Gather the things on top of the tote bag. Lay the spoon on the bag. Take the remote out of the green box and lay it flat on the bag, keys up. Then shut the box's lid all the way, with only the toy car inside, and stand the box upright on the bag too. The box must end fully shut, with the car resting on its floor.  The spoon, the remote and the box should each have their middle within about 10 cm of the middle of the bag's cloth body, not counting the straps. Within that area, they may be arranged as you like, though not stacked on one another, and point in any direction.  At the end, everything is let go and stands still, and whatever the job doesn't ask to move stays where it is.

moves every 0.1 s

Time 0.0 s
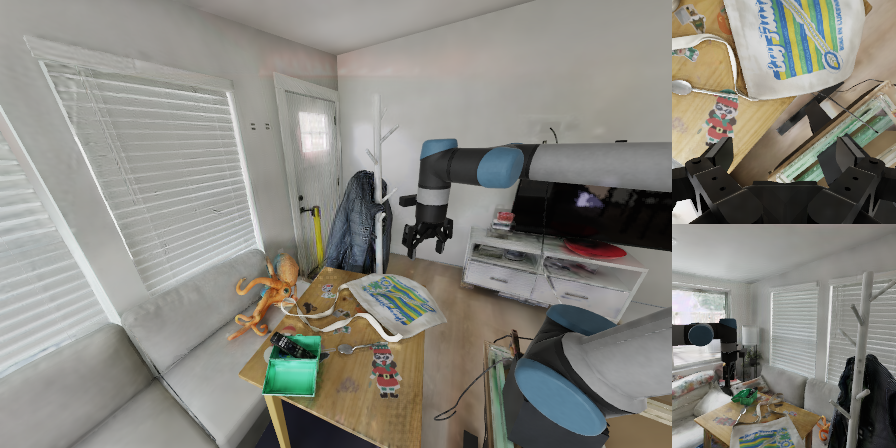C521 R559581381499600502595500530085

R494507498500507500500
R488515496500514500500
R477529493500526500492
R468541490499537500492
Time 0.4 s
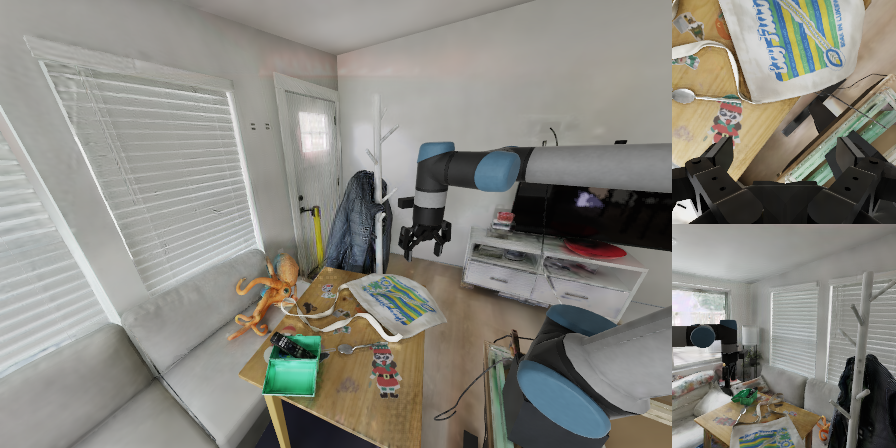C521 R556583381499600502598500520085

R461551488499545500486
R457556486499550500486
R455559485499552500487
R455561484499553500488
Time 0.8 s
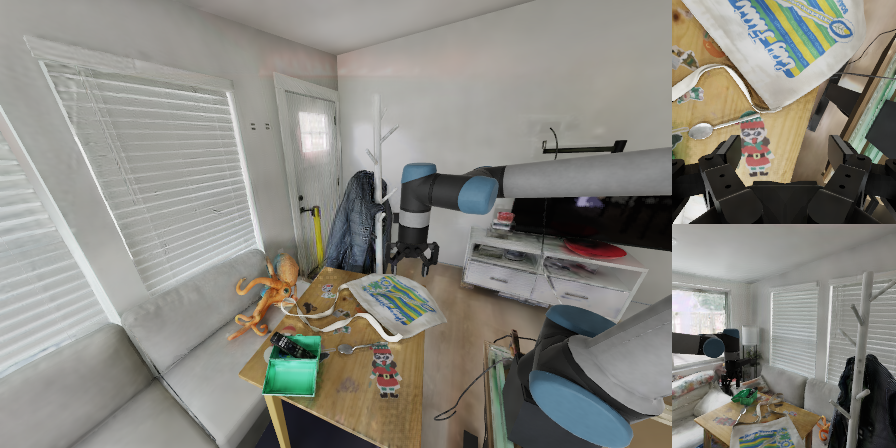C521 R546595378499600502598501480071

R455561484499553500488
R455562484499554500489
R455562484499554500488
R455562484499554500489
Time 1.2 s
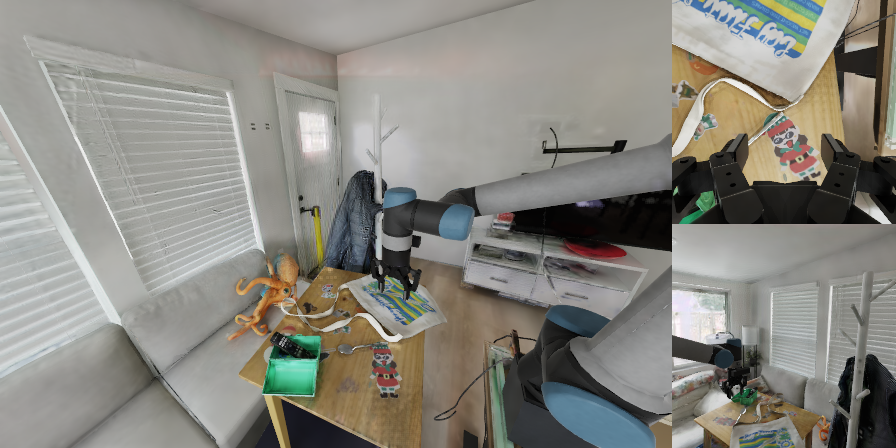C521 R535609375499600502580501440060

R455562483498554499488
R455562483498554499489
R456562483498554499488
R457562484499553500489
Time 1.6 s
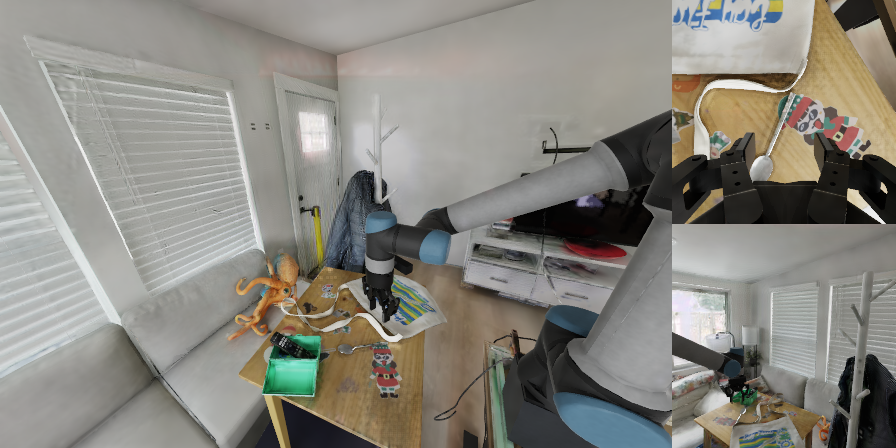C521 R525622372500600501550501413050

R465564487499542500493
R473566490500531500494
R483559493500519500500
R492551495500511500500
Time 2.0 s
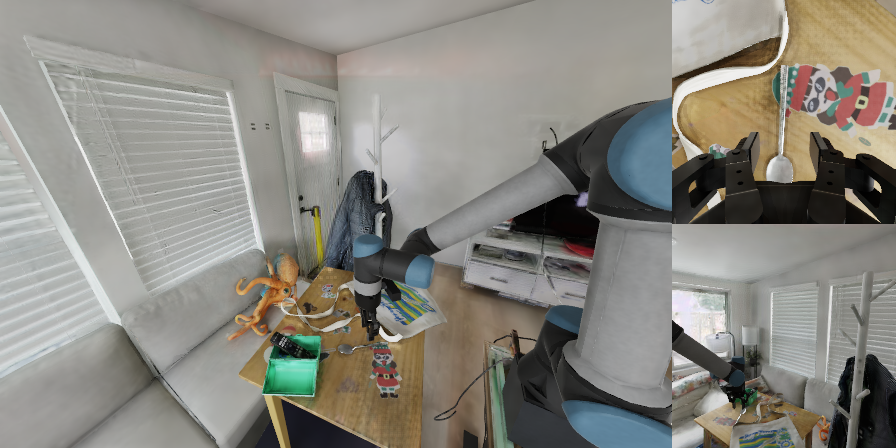C521 R516636370500600500519500402043

R497537496499505499500
R501524497
R502514497
R503509497
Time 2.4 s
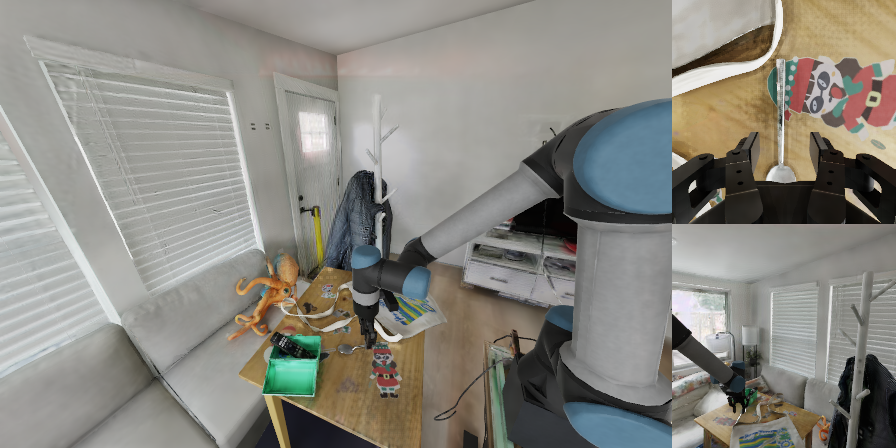C521 R515644369500600500514500401043

R503506497
R503504498
R502503498
R502502498
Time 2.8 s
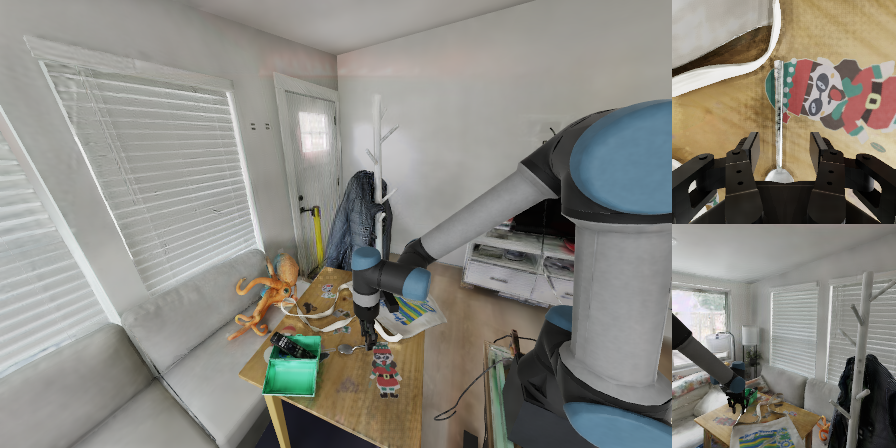C521 R515645369500600500514500401043

hold
hold
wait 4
R504503505501501501500
R510508509501502501500
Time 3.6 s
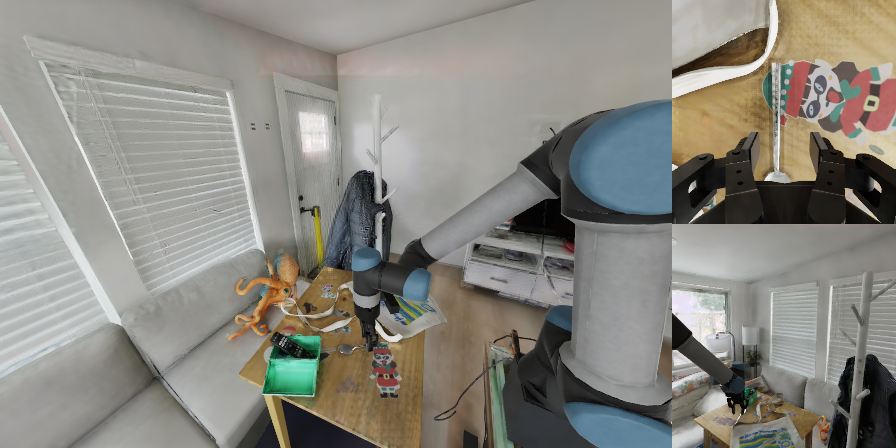C521 R516646369501600499514499401043

R509513509
R508516508
R505515505
R503512503
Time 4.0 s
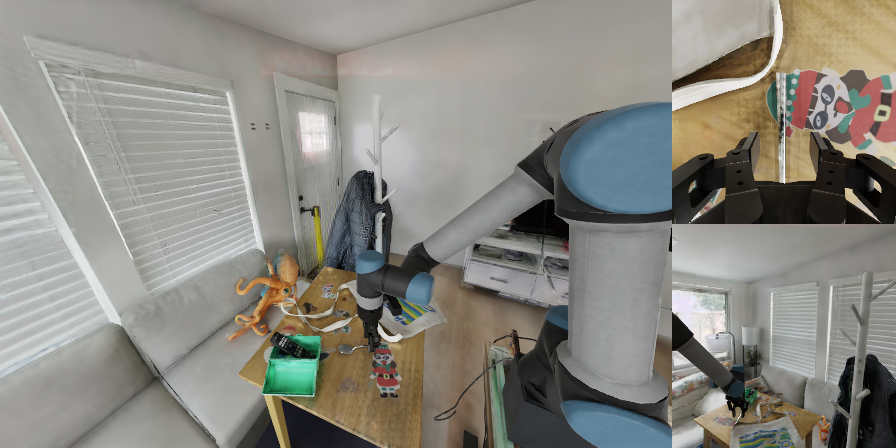C521 R518649370500600500513500401043

R502508502500500500460
R501505502500500500460
R501503502500500500460
R501502502
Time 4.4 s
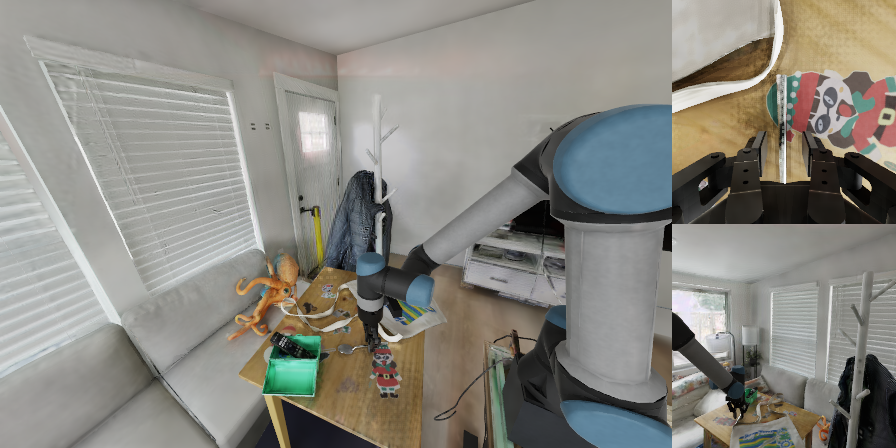C521 R518650370500600500513500401030

R501501502500500500470
R500501501500500500483
R500490501500500499493
R500479500500500499493
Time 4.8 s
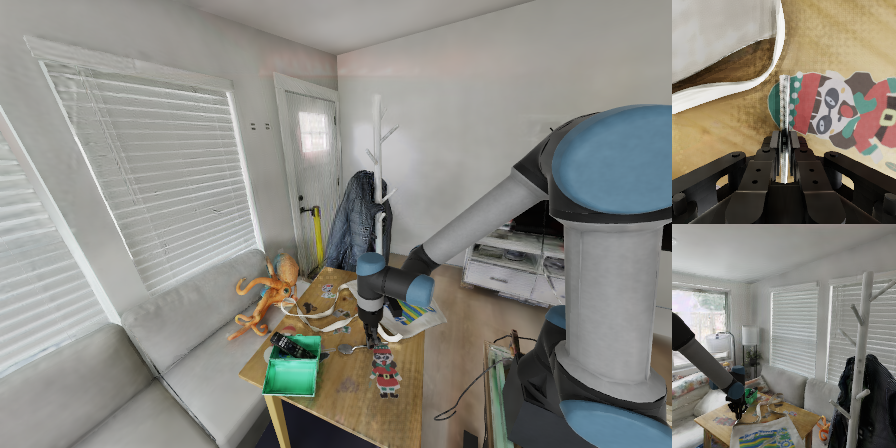C521 R518650371500600500513500401007

R500463500500500499493
R499450501
R498450501
R498454501
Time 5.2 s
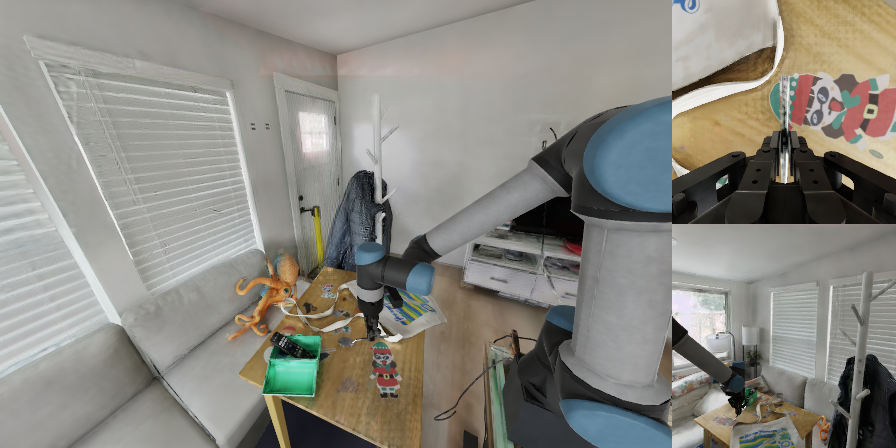C521 R519643371501600499513499401007

R498466501
R498477501
R498485501
R498491501
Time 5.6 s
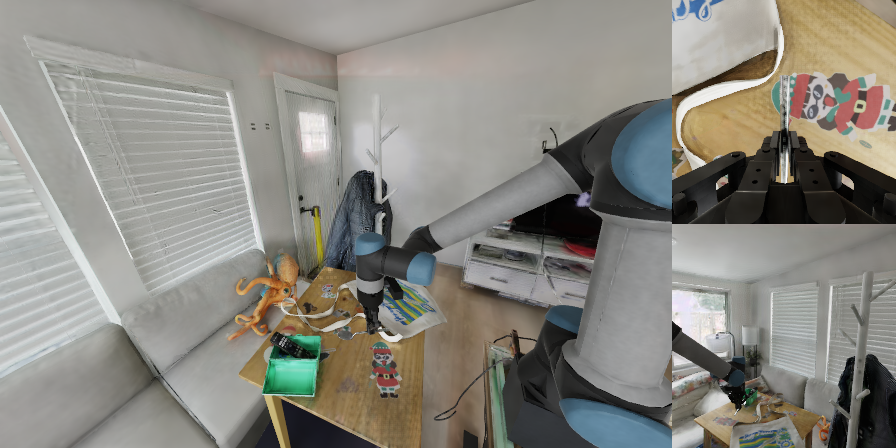C521 R519635371501600499513499401007

R498494500
R498497500
hold
hold
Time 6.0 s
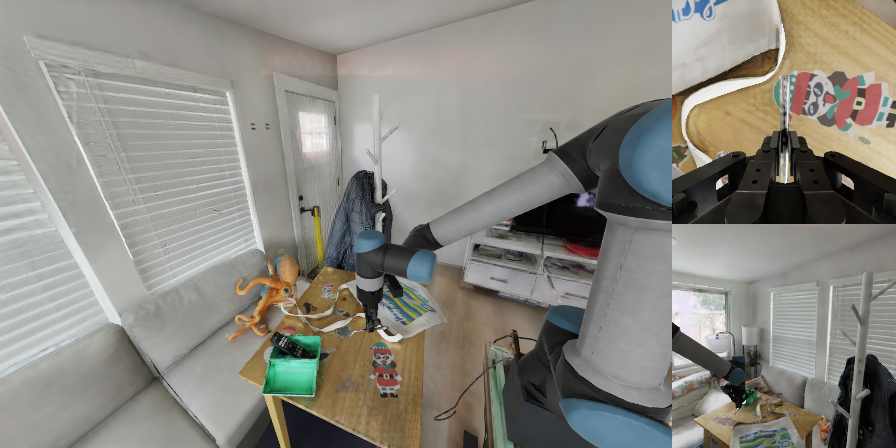C521 R518634371500600500513500401007

hold
R500502500
R501502500
R501502500
R501502500
R501502500
R501502499
R501502499
hold
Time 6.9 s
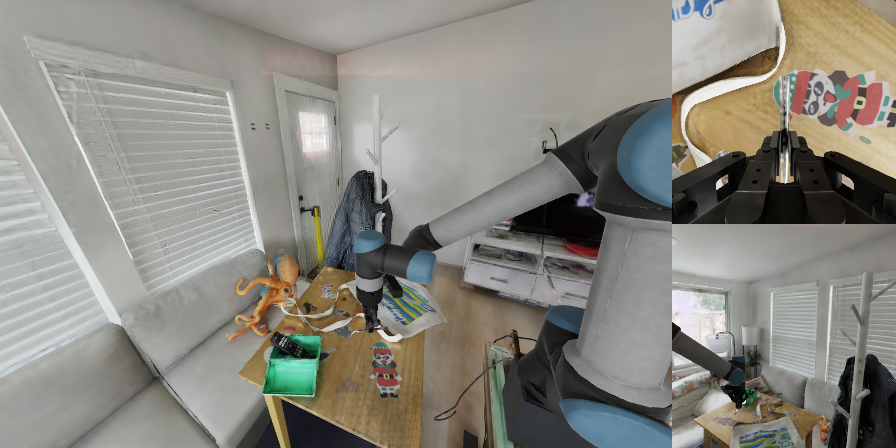C521 R518634371500600500513500401007

R509500508500502500493
R518499517500503500493
R534498535500505501493
R548496550500507501493
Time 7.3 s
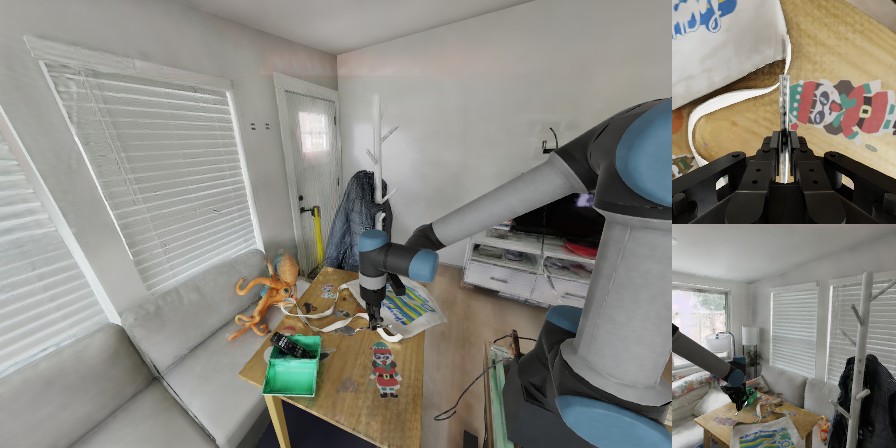C521 R522635375501600500510500401007

R559495562500509501493
R566495569500510501493
R570494573500511500493
R572495574500511500493
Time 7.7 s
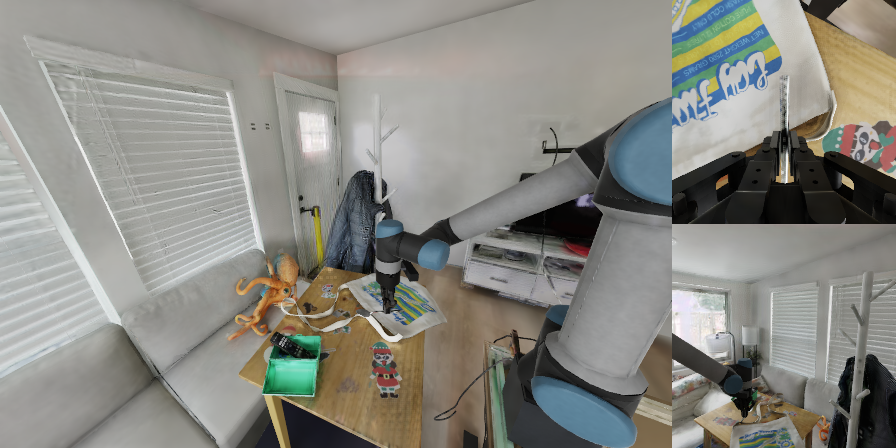C521 R537634391500600500502500400007

R569499571500511500493
R566504567500510500493
R550519550500508500493
R534532534501505500493
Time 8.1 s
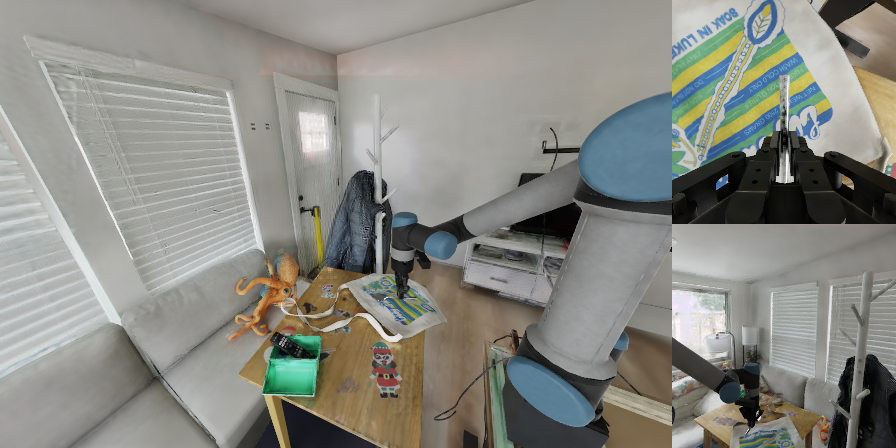C521 R552635406500600499494499400007

R520534519
R510532510
R505527505
R502522502
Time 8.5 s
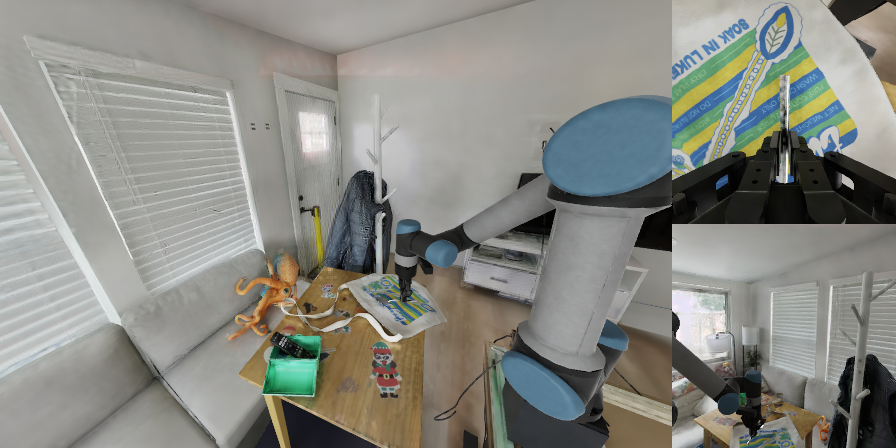C521 R556642410500600500492500400007

R501516501
R501510501
R501505501500500500521
R501502501500500500521
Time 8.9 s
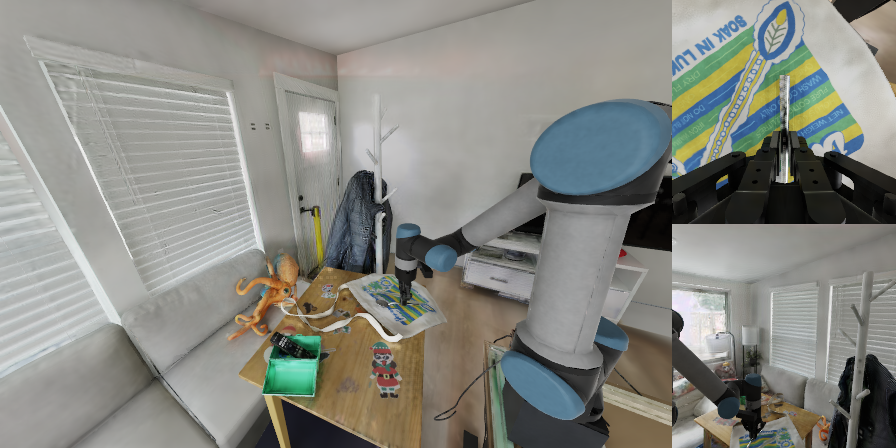C521 R556646410500600500492500400007

R501501501500500500521
R500500501500500500521
R500500500500500500512
hold
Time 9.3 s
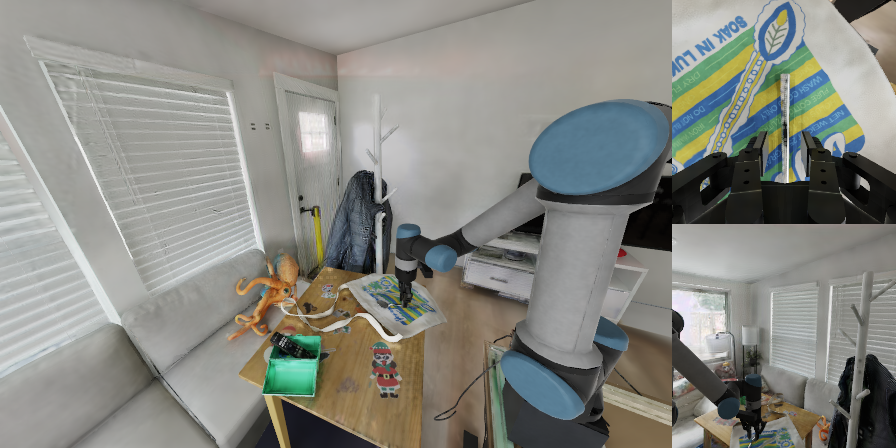C521 R556646410500600500492500400028

hold
R500486500
R500472500
R493448498
R485428496
R461433486500503501500
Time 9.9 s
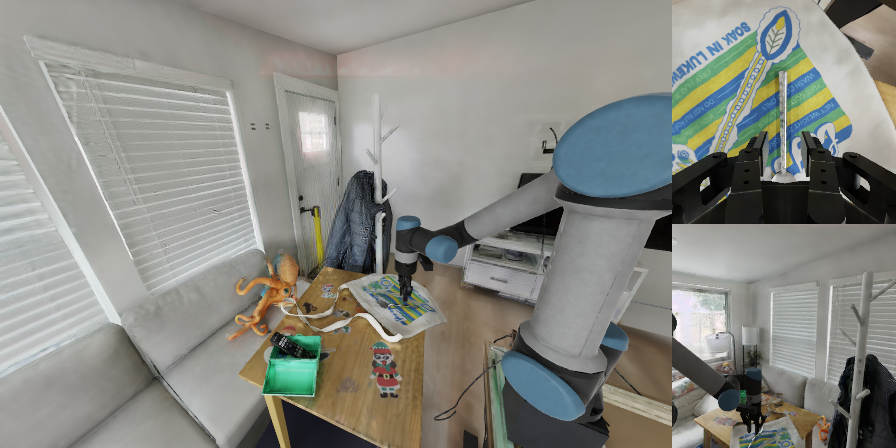C521 R555639410501600499492499400028

R439443477501505501500
R419460469501506501508
R406473463501507501508
R399482460500508500511
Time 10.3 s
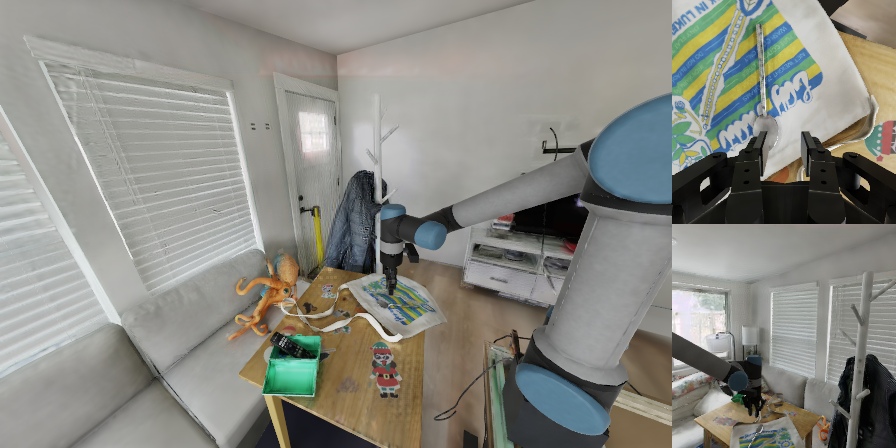C521 R538626403500600500488500401032

R396487458500508500511
R395490458500508500508
R394491457500508500507
R394491457500508500508
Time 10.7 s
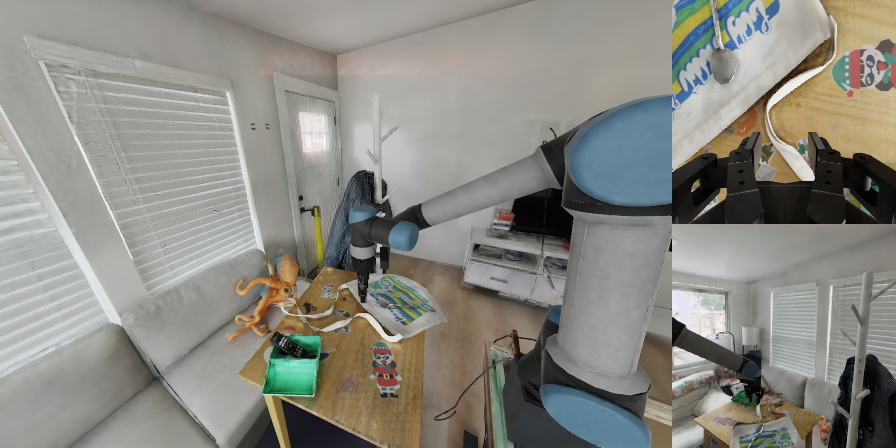C521 R513624394500600500481500402041

R394492457500508500507
R393492457500508500508
R393492457500508500507
R393492457500508500507
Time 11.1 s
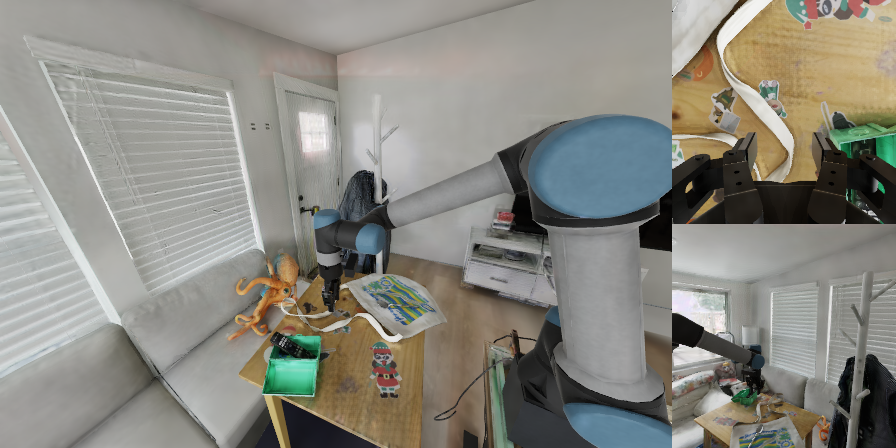C521 R488622384501600500475500403048

R394493456500508501507
R394493456500508501508
R394493456500507501507
R405503460500507500507
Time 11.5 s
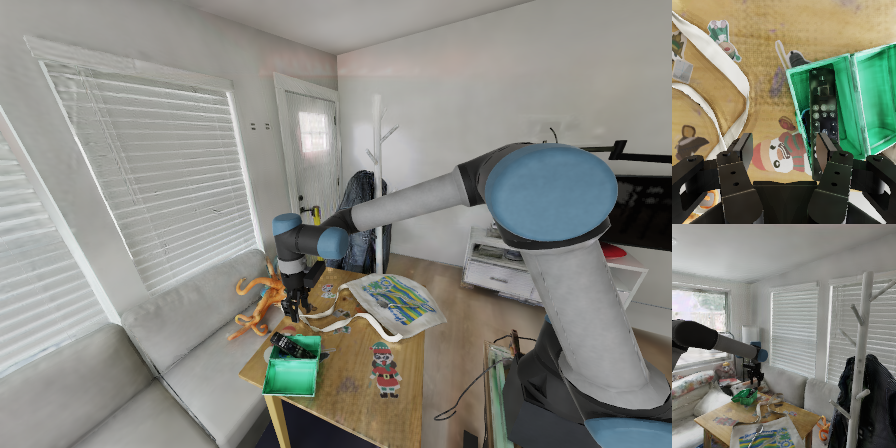C521 R463620374500600500468500405055

R416513464500506500506
R441522474500504500500
R462528482
R479523490
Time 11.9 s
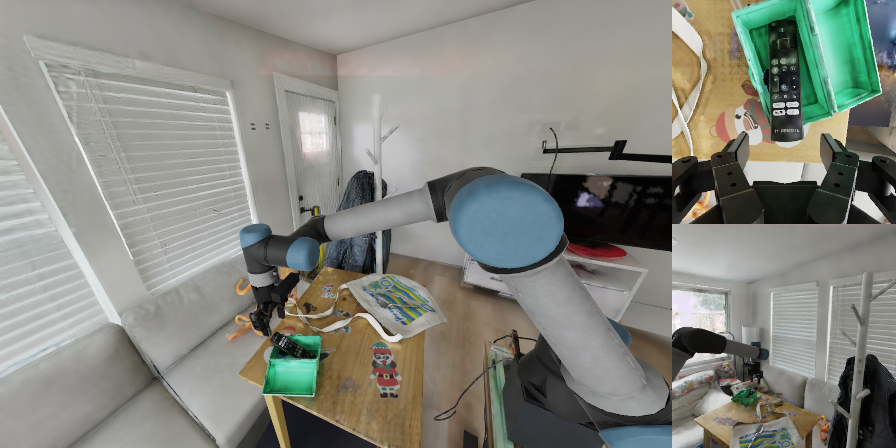C521 R447625368500600500465500406059

R489516494
R494509497
R496504498
R497501499
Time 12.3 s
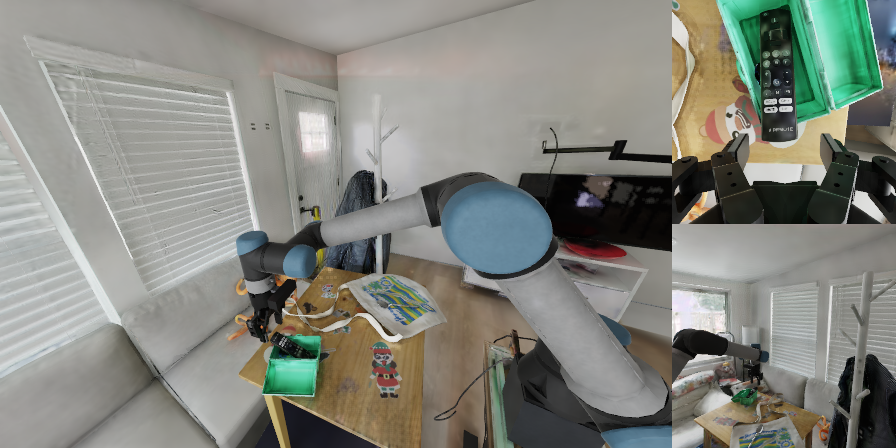C521 R445628367500600500464500407059

R498499499
R500498500
R500497500
R501498500
R501498500
R501498500
R501498500
R501498500
hold
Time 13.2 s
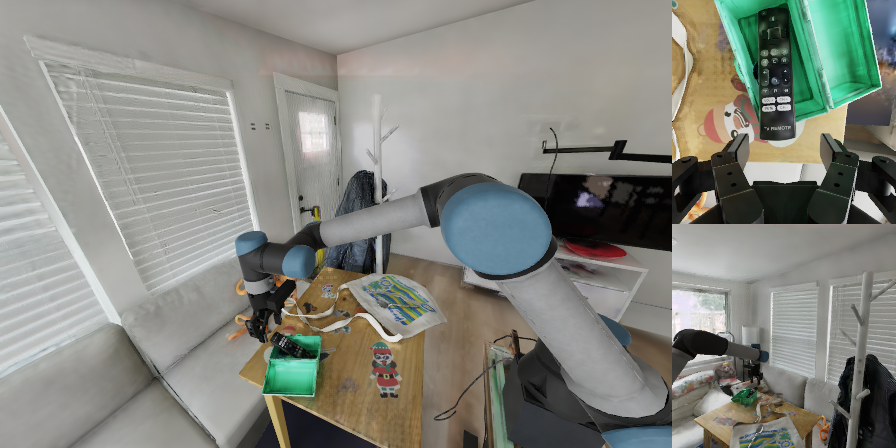C521 R445628366500600500464500407059

hold
hold
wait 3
R502509503500497500500
R504516506500493500500
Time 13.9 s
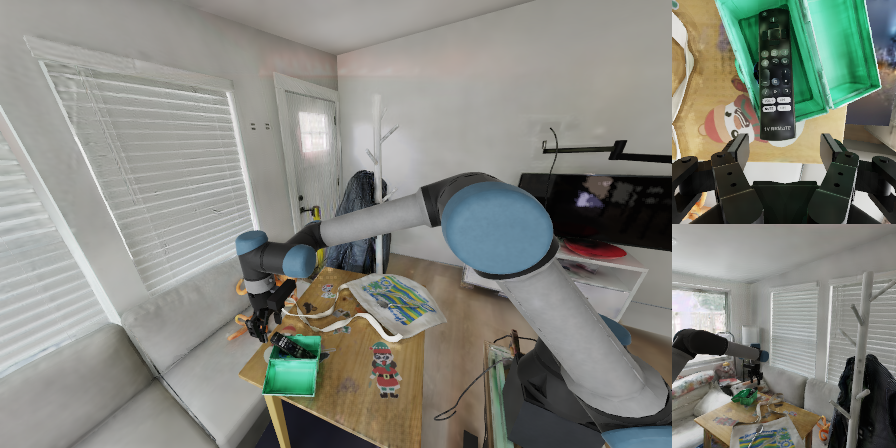C521 R445628367500600500465500406059

R503521506500494500500
R502524505500495500500
R501524503
R501523502
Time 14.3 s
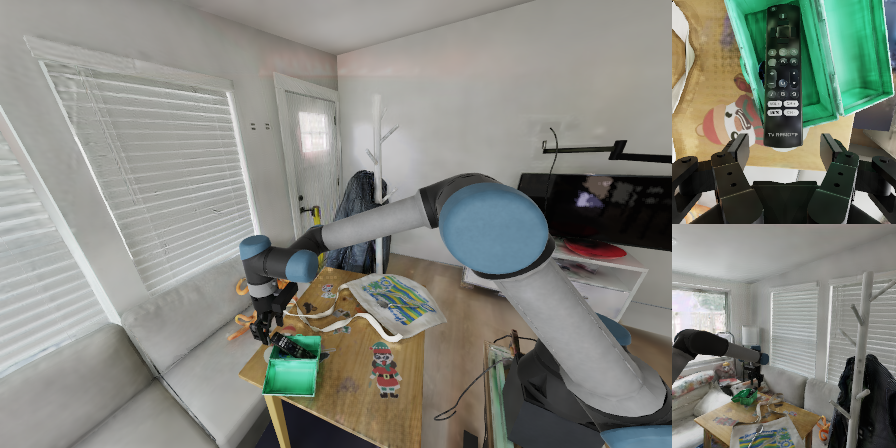C521 R445632368500600500469500405059

R501519501
R500515501
R500511500500500499460
R500509500500500499460
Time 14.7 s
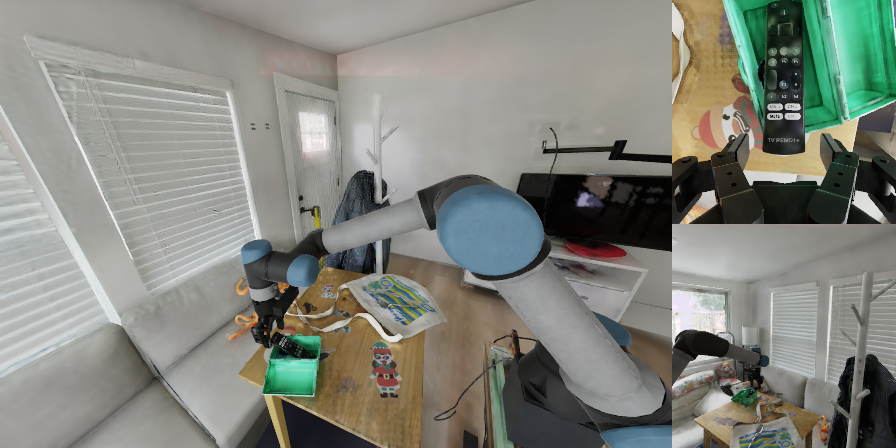C521 R446635368500600500470500405059

R501507500500500499460
R500506500
R500505500500500500460
R500504500500500500465
